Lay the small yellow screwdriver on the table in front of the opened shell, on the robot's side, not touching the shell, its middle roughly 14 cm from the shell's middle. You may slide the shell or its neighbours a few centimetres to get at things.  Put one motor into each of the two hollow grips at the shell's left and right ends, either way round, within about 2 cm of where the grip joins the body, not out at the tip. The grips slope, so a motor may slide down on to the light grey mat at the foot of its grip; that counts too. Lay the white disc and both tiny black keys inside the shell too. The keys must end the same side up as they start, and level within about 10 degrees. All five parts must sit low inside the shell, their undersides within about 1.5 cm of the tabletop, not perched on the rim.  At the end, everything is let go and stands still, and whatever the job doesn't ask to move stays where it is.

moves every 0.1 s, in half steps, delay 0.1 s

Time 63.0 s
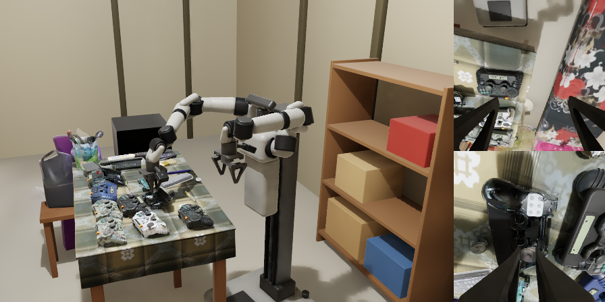C520 R425688651500600501416501445019e463614726 L503652599500600501555501417089e569601626

R498504489
R500500493
R500498493
R499496494
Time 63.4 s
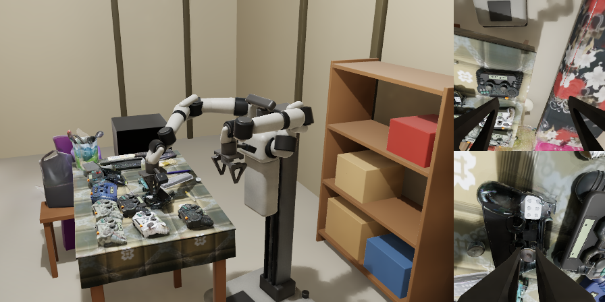C520 R424689650500600501416501445019e463615725 L503652599500600501555501417089e569601626

R499496494
R499496494
R499496494
R499496497
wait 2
R498512496
R498522496
R499526497
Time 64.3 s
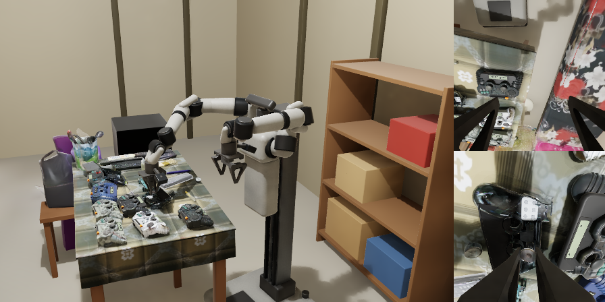C520 R424690649499600500416499445019e462615725 L503652599500600501555501417089e569601626

R500518500
R499512502
R500512500
R502514501
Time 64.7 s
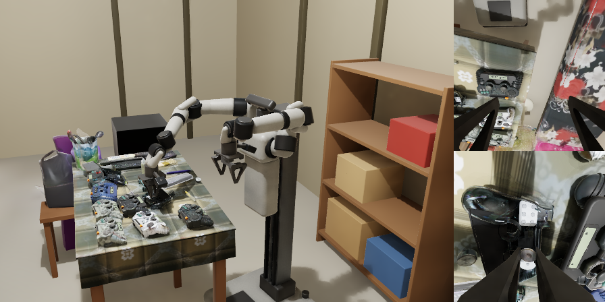C520 R424693648500600500416500445019e461617724 L503652599500600501555501417089e569601626

R502514501
R502512501
R502512501
R501510503
